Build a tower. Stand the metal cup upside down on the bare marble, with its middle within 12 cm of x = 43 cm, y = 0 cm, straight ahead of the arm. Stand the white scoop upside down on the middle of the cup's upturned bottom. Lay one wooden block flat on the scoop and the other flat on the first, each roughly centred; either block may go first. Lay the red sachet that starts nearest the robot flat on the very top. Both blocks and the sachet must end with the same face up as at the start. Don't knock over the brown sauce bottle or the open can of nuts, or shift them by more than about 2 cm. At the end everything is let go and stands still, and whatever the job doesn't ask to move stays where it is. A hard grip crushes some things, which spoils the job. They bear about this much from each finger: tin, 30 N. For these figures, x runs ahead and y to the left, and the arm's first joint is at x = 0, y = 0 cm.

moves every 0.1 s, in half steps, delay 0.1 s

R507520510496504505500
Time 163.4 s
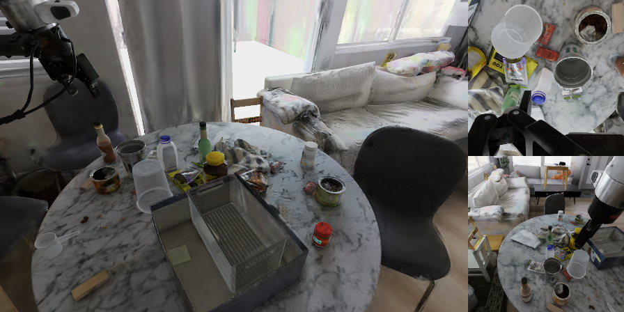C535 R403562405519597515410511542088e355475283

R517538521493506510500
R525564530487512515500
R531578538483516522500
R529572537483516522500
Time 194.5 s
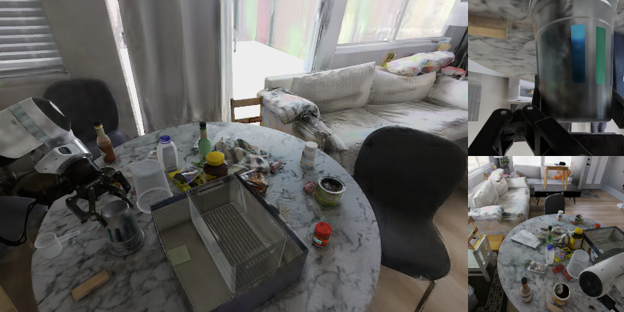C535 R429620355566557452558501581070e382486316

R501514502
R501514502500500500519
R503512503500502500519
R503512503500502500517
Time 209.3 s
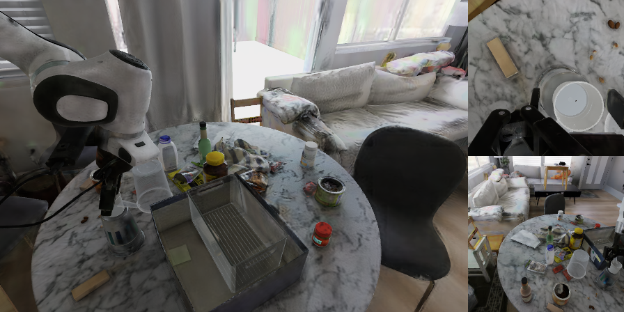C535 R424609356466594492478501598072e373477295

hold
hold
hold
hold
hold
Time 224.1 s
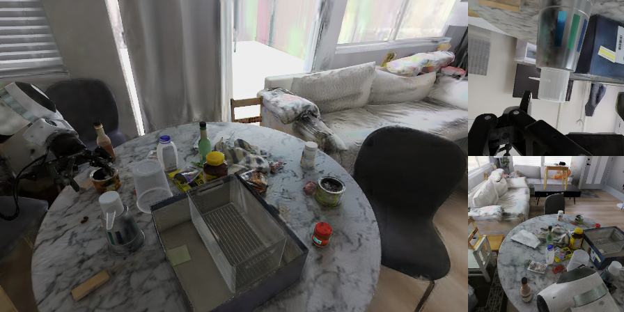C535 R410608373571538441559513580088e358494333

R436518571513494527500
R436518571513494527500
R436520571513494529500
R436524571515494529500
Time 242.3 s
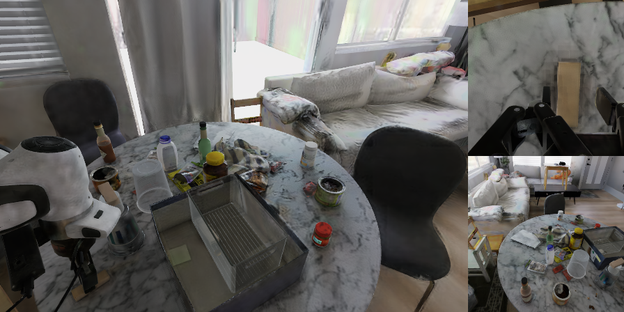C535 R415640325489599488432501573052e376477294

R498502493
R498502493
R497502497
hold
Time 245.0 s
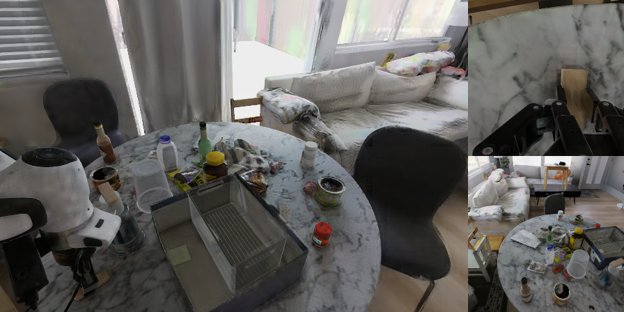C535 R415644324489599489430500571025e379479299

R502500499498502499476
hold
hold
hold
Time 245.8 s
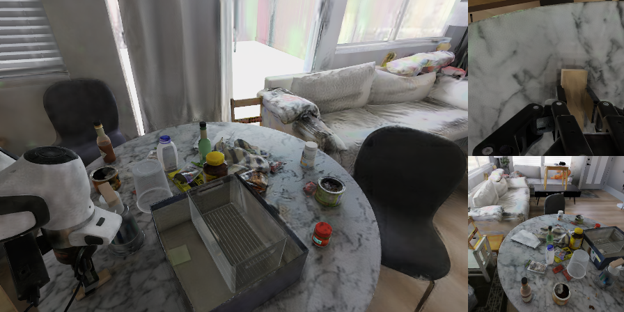C535 R415644324489599487429501570025e378479298

R490382512496476513490
R488350521498470516490
R484330527499464516490
R483330532503458518490
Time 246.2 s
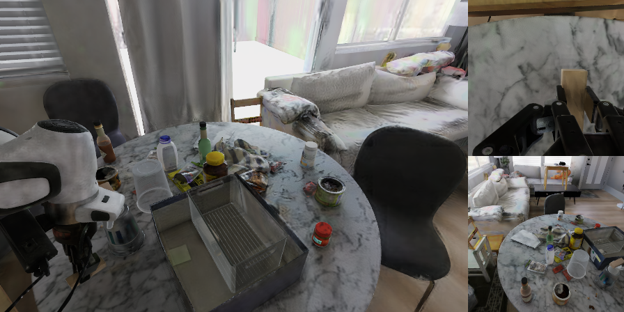C535 R415631326484597479421500561025e372476287

R481338538505452518490
R482358541508448517490
R486376542508446515490
R491398545509444511490
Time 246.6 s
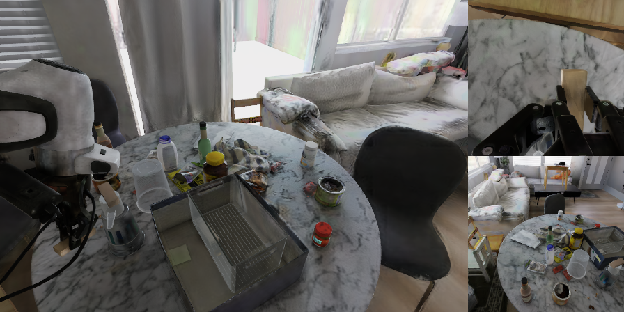C535 R414609331481595476411494544025e363475272

R496412545510442509490e484504475
R501428546511442505490e488502484
R505438547512442503490
R510450546512444501490
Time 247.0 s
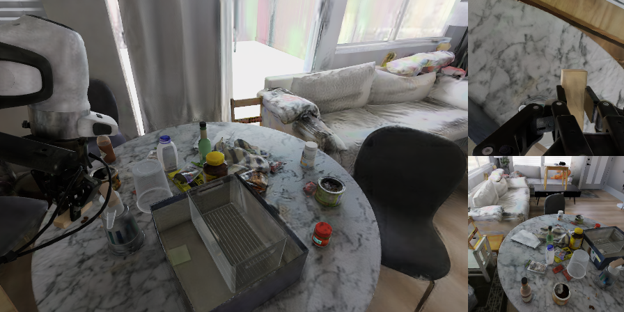C535 R416597337486596475402491520025e361476269

R512460545510444501490
R511472543511448499490
R513480541511450499490
R513492541511454497490
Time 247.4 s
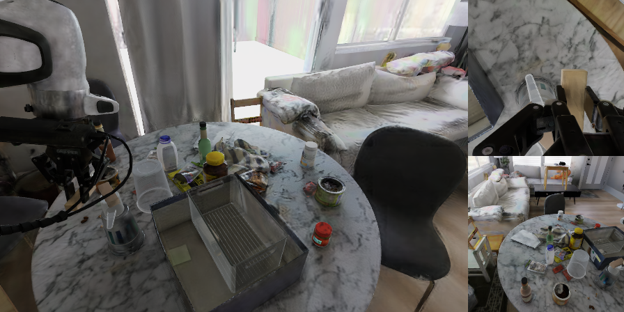C535 R419592343493597477400492496025e361476269

R517498542511458497490
R517506542511460497490
R519512543511462497490
R511510534509470498490
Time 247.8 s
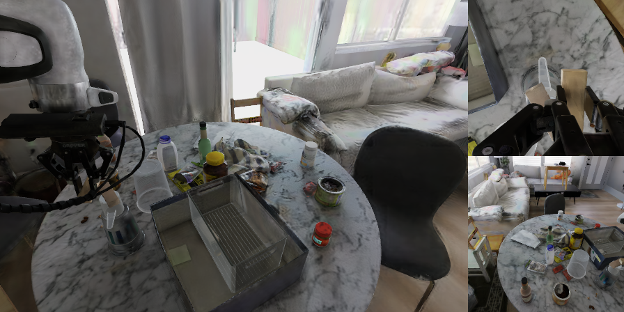C535 R422591347500598480402495478025e362476269

R510512530507474498490
R509512527506476500490
R509512527508476500490
R506510524506480500490
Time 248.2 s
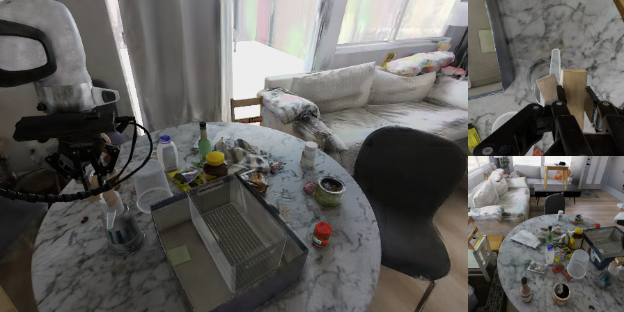C535 R424593350504598481405498469025e363475271

R505512520506482500490
R503514519506484502490
R503516519506484502490
R503518519506484502490
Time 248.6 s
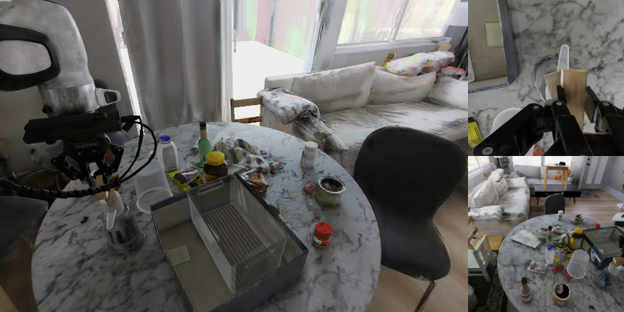C535 R426594352506598483407500464025e363475273

R499514516506486502490
R496510513506488502490
R495506511505490504490
R493502510505492504490
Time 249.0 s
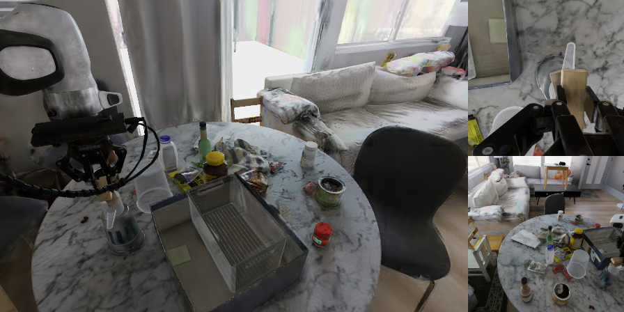C535 R427596353507598483408500461025e364475275

R493502509505492504490
R493502510505492504490
R493502509505494504490
R493502504503496503490
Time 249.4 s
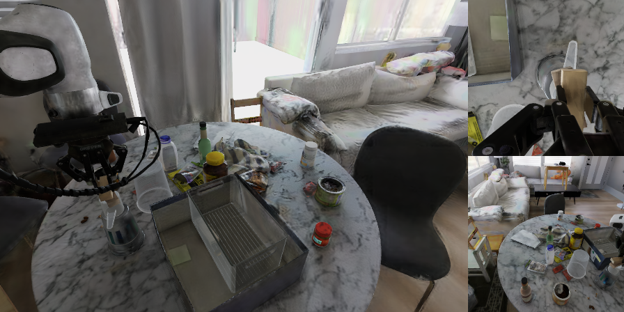C535 R427596354507598484409500459025e364475275

R493502502
R494502500
R494500500
R494500498
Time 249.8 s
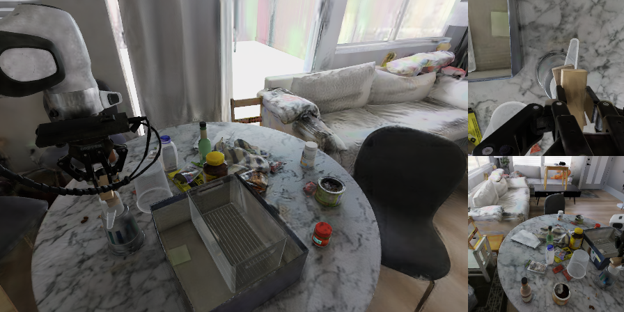C535 R427596354507599485409500458025e365475275

R496500499
hold
hold
hold
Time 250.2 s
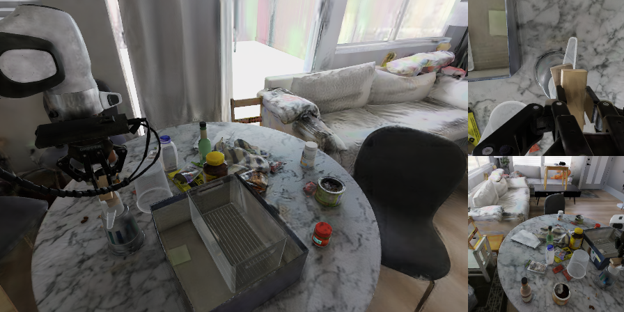C535 R426596355506599485409500458025e365475275

hold
R501504498
R502512499
R503514497
R503514497
R504510499
R504506499
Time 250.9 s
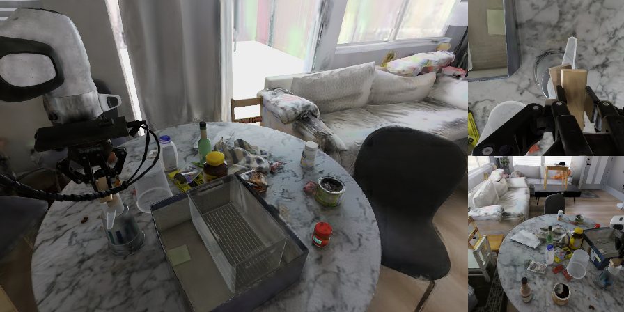C535 R426598354506599486409500458025e365475274

R506504500498500499529
R506504500498500499529
R506504500498500499529
R506504502498500499521
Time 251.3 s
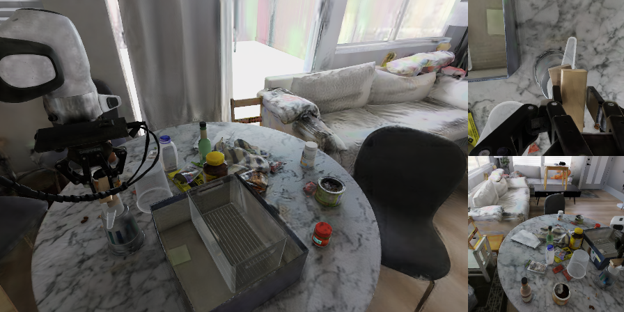C535 R426598354506599486409500458037e365475274

R506504502498500499512
R506504502
R506502502
R506500502
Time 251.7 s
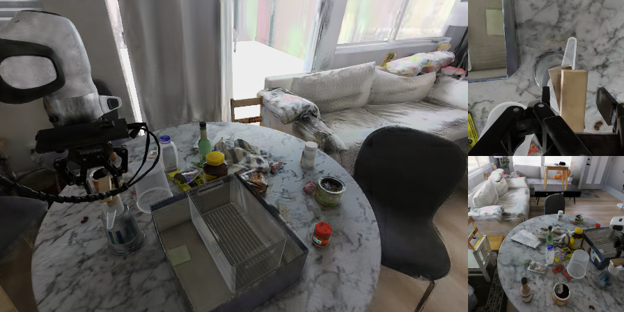C535 R426598354506599486409499458053e365475275

R506498502
R506496502
R504496501
R502498499
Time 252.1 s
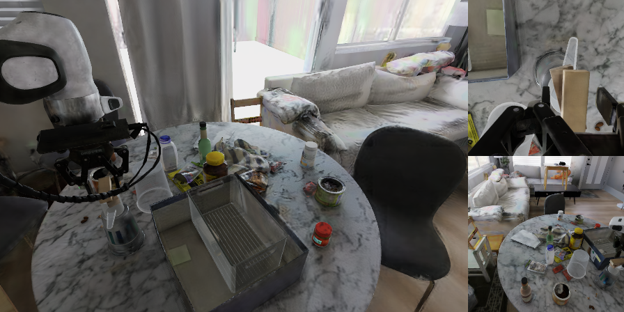C535 R426599354506599485409500458053e365475276

R501498498
R494482513
R487466525
R475460551
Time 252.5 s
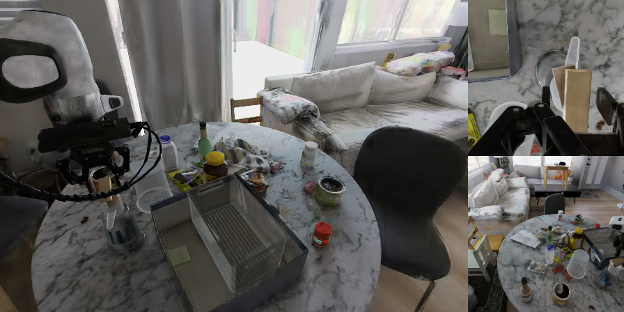C535 R427598355507599486409500458053e365475276

R459460572
R454470574
R452490582496498501511
R453508584494494498511
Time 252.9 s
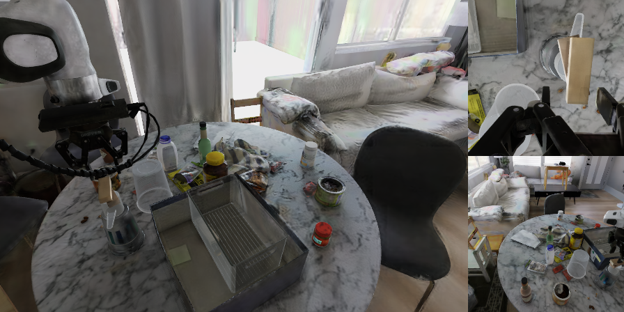C535 R424592364508599487410501456054e365475278

R454520589494492498509
R460520574494494498500
R466530576495492496500
R471538579495488495500
